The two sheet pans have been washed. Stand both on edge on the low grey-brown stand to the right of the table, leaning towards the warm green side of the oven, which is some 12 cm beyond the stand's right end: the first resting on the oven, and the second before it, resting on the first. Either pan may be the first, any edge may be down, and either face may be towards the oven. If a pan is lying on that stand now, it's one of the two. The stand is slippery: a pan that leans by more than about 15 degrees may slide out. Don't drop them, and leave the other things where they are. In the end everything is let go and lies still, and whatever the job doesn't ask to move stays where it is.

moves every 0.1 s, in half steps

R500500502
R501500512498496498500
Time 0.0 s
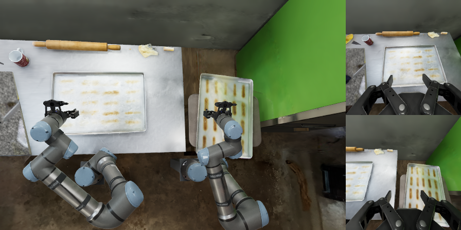C579 R600807304500588547600499504087 L397808300501589545600498502088

R502498524497492494500
R502498544495486490500
R505496563493480485500
R507500583491474483500
R512506603488468479500
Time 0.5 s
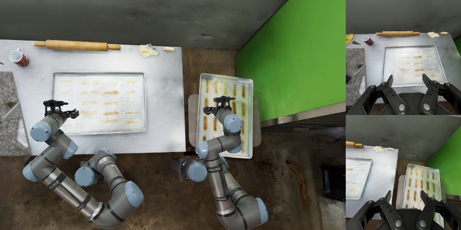C579 R601807310501590544599494510087 L397808300501589545600498502088

R516514622486464477500
R525524640482458474500
R533538657480454474500
R544552672478450474500
R555572683478446474500
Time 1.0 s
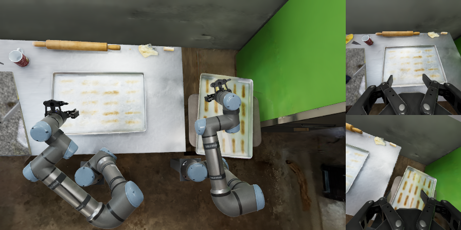C579 R605811332505593536592482534087 L397808300501589545600498502088

R569592690476442476500
R582614695474440476500
R596636697474436480500
R578610649479452484500
R588628646479450486500
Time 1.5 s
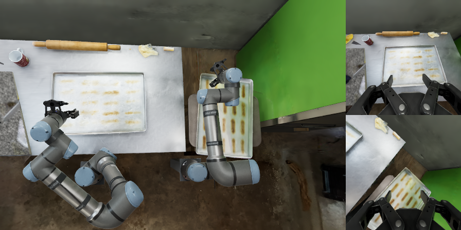C579 R616827360507597525575479562087 L397808300501589545600498502088

R601646641479450488500
R619674644477444490500
R597642612483456493500
R607660609480454494500
R616676600480452496500
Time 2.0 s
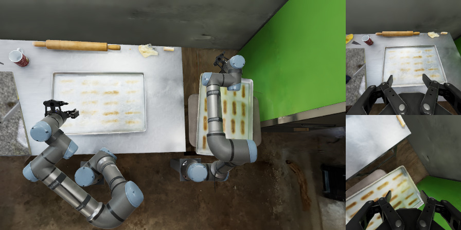C579 R631849379506598516556483581087 L397808300501589545600498502088

R630702599480448498500
R604664575484458499500
R609676565484458501500
R612682555486458501500
R618696548484456503500
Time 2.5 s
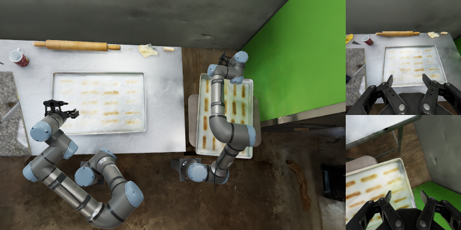C579 R646873390504600509537490592087 L397808300501589545600498502088

R621702540486456503500
R614696527486458503500
R603680518488462505500
R588658509490468505500
R572628504492474503500
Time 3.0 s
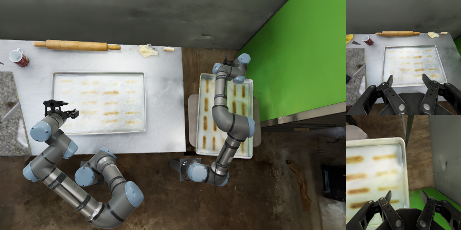C579 R664904395501600501515498599087 L397808300501589545600498502088

R552594502496482504500
R534560501498488502500
R520534502498494502500
R510518501
R506510500
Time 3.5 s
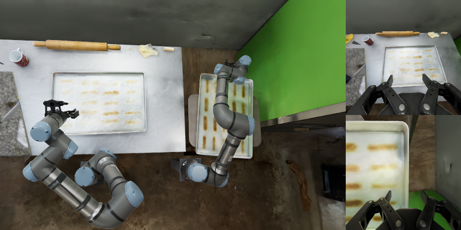C579 R669913395500600500508500600087 L397808300501589545600498502088

R502506500
R502504500
hold
hold
hold
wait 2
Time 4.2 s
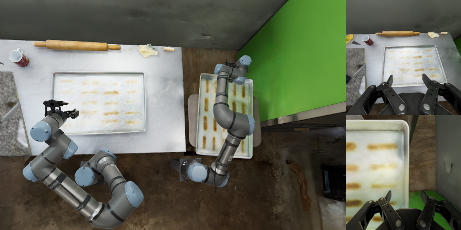C579 R669914395500600499508501600087 L397808300501589545600498502088

R500508500502500500460
R500518500502500500460
R500526502502500500460
R500530500
R500532502500500500472
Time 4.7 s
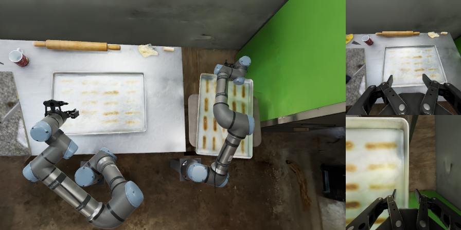C579 R669916396500600500508500600054 L397808300501589545600498502088

R500530502500500500485
R498528502
R498526502
R498522500
R498520500
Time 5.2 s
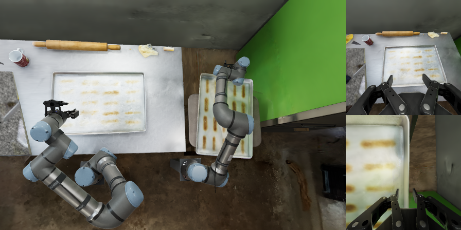C579 R669920396500600500508500600045 L397808300501589545600498502088

R498518500
R498518500
R498516500
R498516500
R498514502
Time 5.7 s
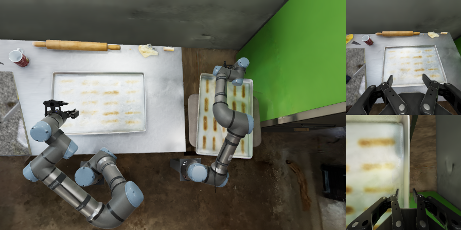C579 R669922396500600500508500600045 L397808300501589545600498502088

R498512502
R498510502
R498510502
R498508502
R498508502
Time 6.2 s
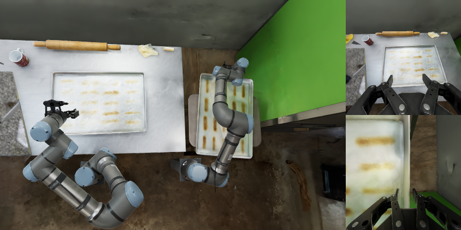C579 R669924396500600500509500600045 L397808300501589545600498502088

R498508502
R498508502
R498508502
R500508502
R500506502
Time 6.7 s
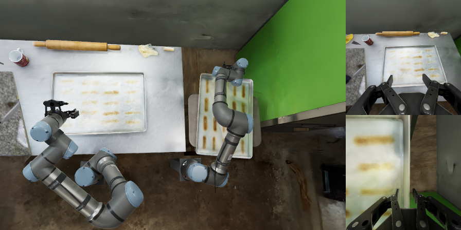C579 R669925396500600500509500600045 L397808300501589545600498502088

R500504502
hold
hold
hold
hold
R498500500500500500460
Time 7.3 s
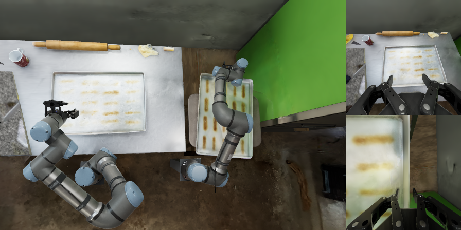C579 R669926396500600500509500600045 L397808300501589545600498502088

R498500500500500500460
R498500500500500500460
hold
R500500498500500500467
R500500498498500500481
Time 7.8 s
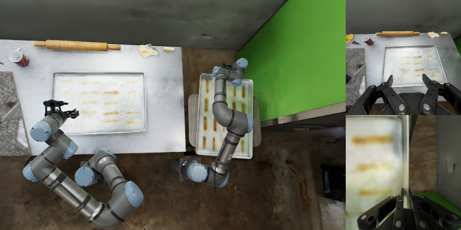C579 R669926396500600500508500600016 L397808300501589545600498502088

R500500498498500500484
R500498498500500500484
R500498500500500500484
hold
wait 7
R538396529514506497490
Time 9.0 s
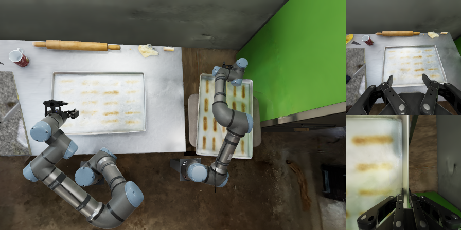C579 R669926396500600500508500600016 L397808300501589545600498502088

R611154565545520492490
R609160563545520492490
R594202552539516493490
R560304527524510496490
R598144508543518493490
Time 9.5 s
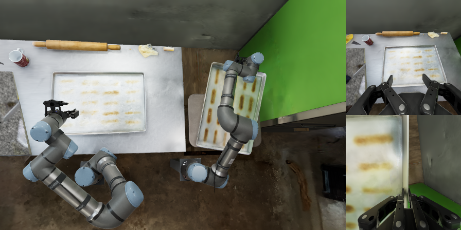C579 R681889404503599516515483597014 L397808300501589545600498502088

R582196503537516495490
R568236498533514495490
R570206480537514493490
R548290480527510494488
R536344483518508495488
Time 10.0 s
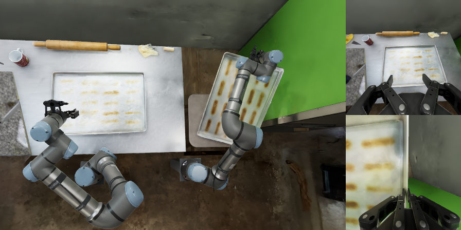C579 R692846403508594534522465591011 L397808300501589545600498502088

R521404488512506497488
R511450493506502498490
R506474497
R502486498
R502492500
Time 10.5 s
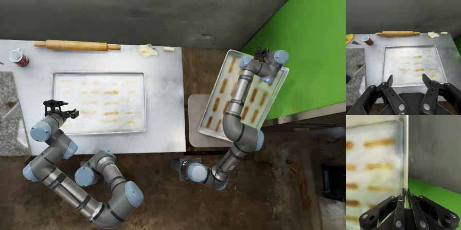C579 R694837402510592537523461589011 L397808300501589545600498502088

hold
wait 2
R498504500
R498506500
R498506500
R500504500
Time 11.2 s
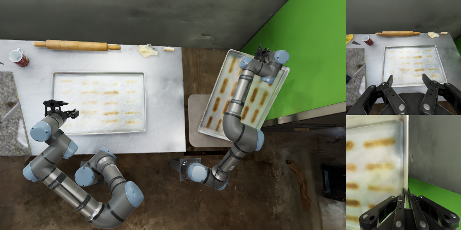C579 R694836402510592538522461589011 L397808300501589545600498502088

R500504500
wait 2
R505486490502502500490
R519444465510508497490
R538384427521516492490
R558316376533524487490
R551338390531522487490
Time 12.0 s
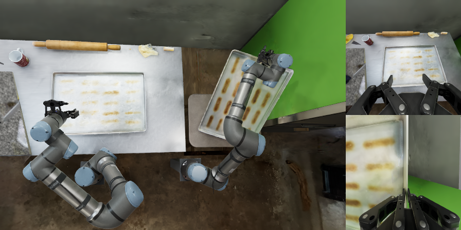C579 R698826395514589543526455585011 L397808300501589545600498502088

R556304350538526483490
R551286316544530481490
R541326345535524485490
R535314314541528483490
R526324303542528481490
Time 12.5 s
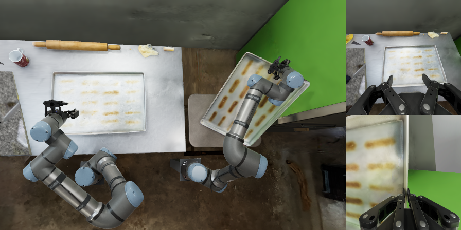C579 R705798372528578557532437571010 L397808300501589545600498502088

R517364343533522485490
R511376346531520487490
R504406378525516490490
R503434412519512493490
R501456444512508495490
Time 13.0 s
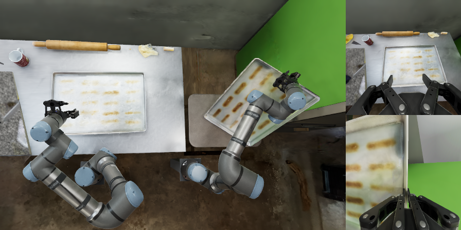C579 R707781351538567564534425557010 L397808300501589545600498502088

R501474468506504497490
R501486484
R501490490
R502492494
R502494496
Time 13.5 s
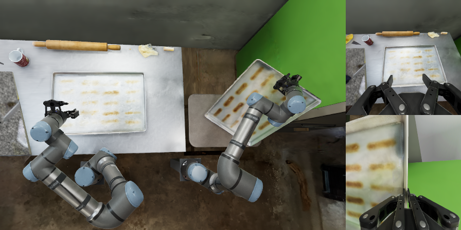C579 R707779348540565565534424555009 L397808300501589545600498502088

R502496498
hold
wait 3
R517474509504510494490
R554412525517528485490
R586352533530548476490
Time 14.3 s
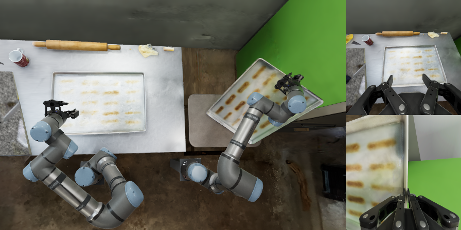C579 R710775348545562564534422552009 L397808300501589545600498502088

R589336535534552475490
R568366526530542478491
R543410516521528486492
R521450508513516493492
R510476505506508497492
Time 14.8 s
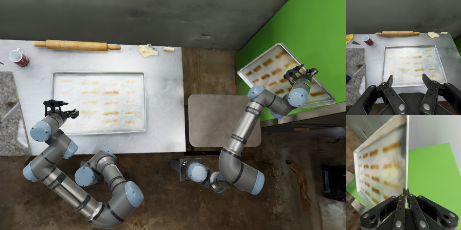C579 R719758352562549561534413534007 L397808300501589545600498502088

R504490504
R502496504
hold
hold
hold
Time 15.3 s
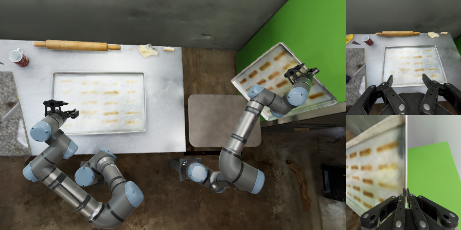C579 R720756352564548561534412533007 L397808300501589545600498502088

hold
hold
hold
hold
R511504493498506502493
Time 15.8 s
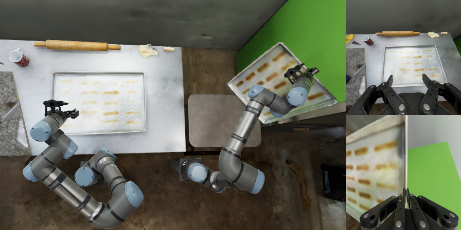C579 R719756352563548561534412533007 L397808300501589545600498502088

R540506479498522506492
R582510459495548512493
R620508430495574514493
R648502404495596512493
R656492382498608504493
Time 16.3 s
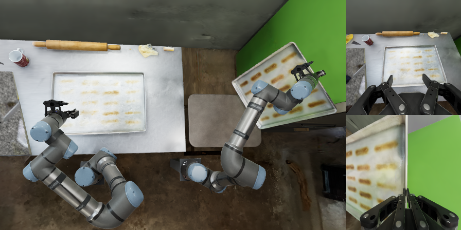C579 R730758347572552546545415526007 L397808300501589545600498502088

R647478374498608496493
R624468380499596488493
R592468401499574486493
R560474433499550488493
R533482459499530492493
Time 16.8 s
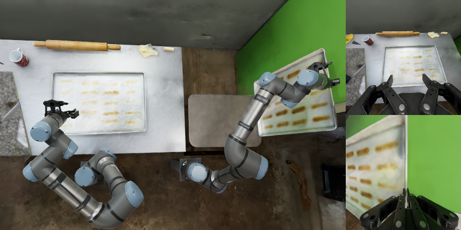C579 R749754330587550504550413502007 L397808300501589545600498502088

R518490477498516496493
R509494489498508498493
R505498492
R502498494
R502498496
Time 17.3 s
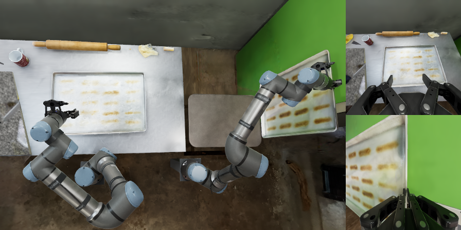C579 R751753328587549500549413500007 L397808300501589545600498502088

hold
hold
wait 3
L502502506
L506510521496500496500
L519524544491500491500
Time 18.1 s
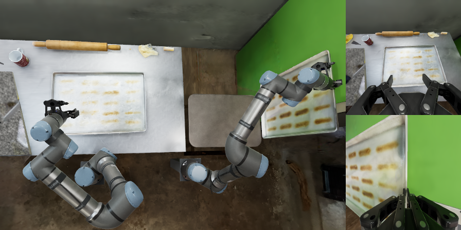C579 R751753328587548499548413500007 L397808301502589545600497502088

L534544575485502487500
L556566605479502484500
L585594633473502482500
L624622657467502483500
L667654670463502485500
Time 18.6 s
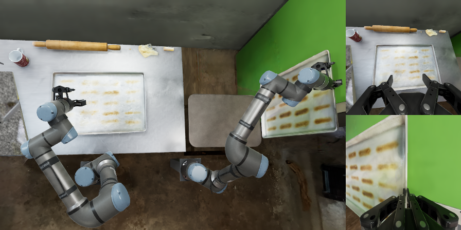C579 R751753328587549499549413500007 L407819317510593534599489502088

L644628634471500490500
L680652629468500495500
L639614590478500498500
L683646589474500502500
L728678581471500506500
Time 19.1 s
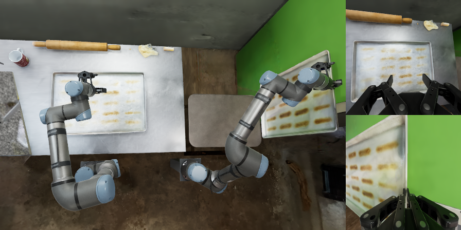C579 R751753328587549499549413500007 L431839335513597519599486503088

L694650562478500504500
L733680547475502508500
L674636528483502507500
L708662511483502511500
L730684491483502515500
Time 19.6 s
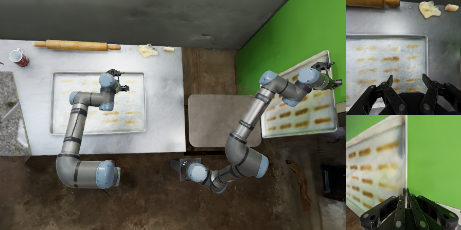C579 R751753328587549499549413500007 L462864342510599508599490504088

L688650487487500513500
L699662470487500513500
L688658457489500513500
L673648450491500513500
L638620453493500511500
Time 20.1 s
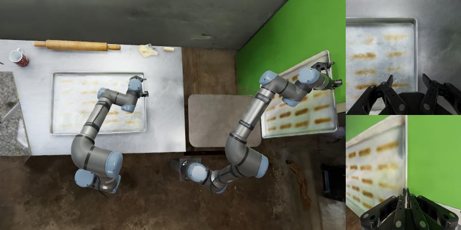C579 R751753328587549499549413500007 L489885339504600501600496504088

L593582465495500508500
L556550478
L529526488
L514514495
L506506498
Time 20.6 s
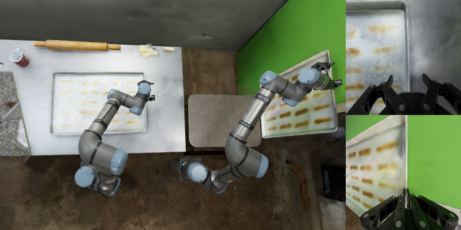C579 R751753328587549499549413500007 L500895334500600499600500505088

L504504500
hold
hold
hold
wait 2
R500508500 L500510500500500500460
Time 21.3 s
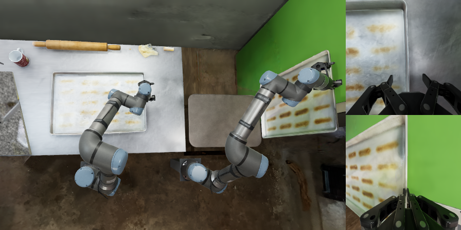C579 R751753328587549499549413500007 L500896334500600499600500505088

R502516498502500504493 L500522500500500500460
R502524498 L500534502500500500460
R504530498502500506493 L500544500
R504534498500500506493 L500548500500500500466
R504534498500500506493 L500550500500500500481
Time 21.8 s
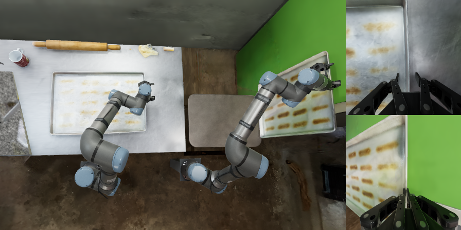C579 R751757328586550499550414500007 L501900335500600500600500505050

R504536498500500506493 L500552502500500500495
R504534498500500506493 L500552502
R502532498 L500540500
R502528498 L500528500
R502524500 L498516498
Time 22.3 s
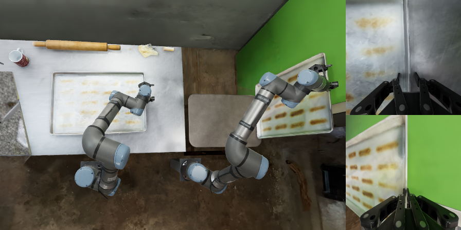C579 R751761328585553499553415500007 L501907335500600500600500505046

R502522500 L498508498
R510518501502500502493 L498504498
R518514499502500504493
R526512500
R532514501499500508493
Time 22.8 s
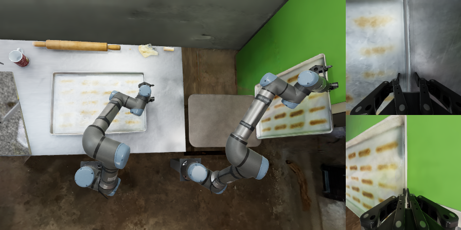C579 R753763327585553500553415499007 L501908335500600500600500505046

R534514503499500508493
R536514503499500508493
R536514503499500508493
R536514503499500508493
R528514502
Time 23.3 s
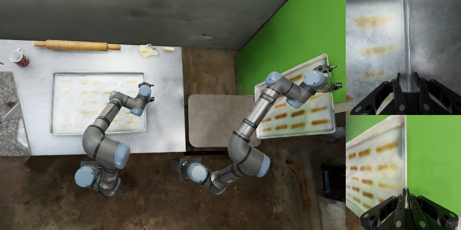C579 R758763327583556500556417499007 L501908335500600500600500504046

R526514502
R524514502
R524514502498500504493
R524514502498500506493
R522514502
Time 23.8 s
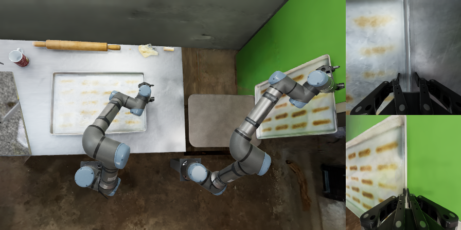C579 R761764327582557500557418499007 L501908335500600500600500505046

R522514502
R520514504
R518514503500500504493
R516514503
R516514503
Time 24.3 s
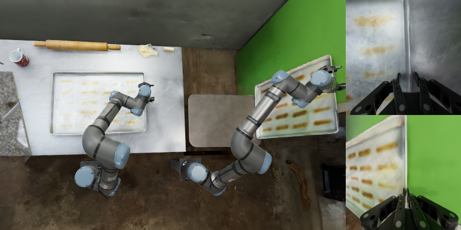C579 R764764327581559499559419499007 L501908335500600500600500505046

R514512503500500504493
R514512503
R512512503
R510512503
R510512503498498504493
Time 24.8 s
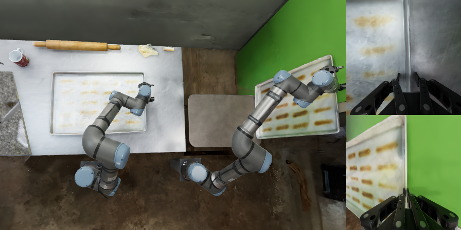C579 R766765327580559499559420499007 L501908335500600500600500505046

R510512503
R510512503
R508512503
R508512503
R508512503500500504493
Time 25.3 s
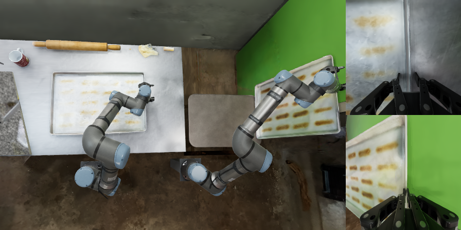C579 R767765327580560500560420500007 L501908335500600500600500505046

R508512503
R508512503
R508512503
R506512504
R504512504
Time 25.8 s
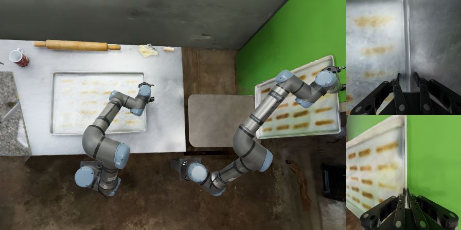C579 R768765327579561500561421499007 L501908335500600500600500505046

R502510504
R500510504
R500510504
R500510504
R500510504
R500510504
R500510504
R500510504
R500510504
R500510504
R500510504
R500510504498500502523 L500500500500500500460
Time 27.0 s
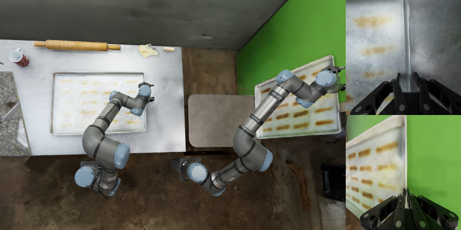C579 R769765327579561500561421499007 L501908335500600500600500505046

R500510504498500502523 L500500500500500500460
R500510502498500502523 L500500500500500500460
R500510502498500502523
R500506502500500502513 L500500500500500500462
L500500500500500500476
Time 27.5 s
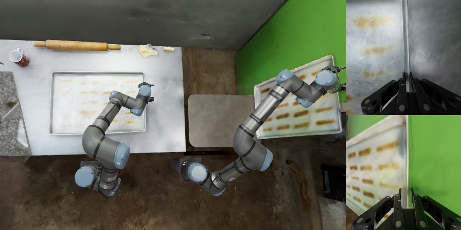C579 R769767327579562499562421500030 L501908335500600500600500504014

L500500500500500500486
L500500500500500500486
L500500500500500500486
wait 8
R490492499 L511496493
R482486501 L519492488
R474480500 L530488482500502500490
